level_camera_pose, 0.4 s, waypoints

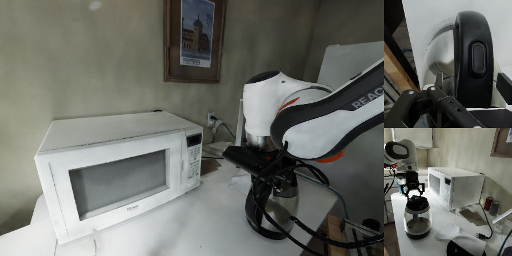R 241 314 420, 25 95 17, -57 0 82, 71. Camera 501, 1 29 96, 100 -4 0
R560578355525595517443500582071

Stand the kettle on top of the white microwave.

R561579355525595518443500582071
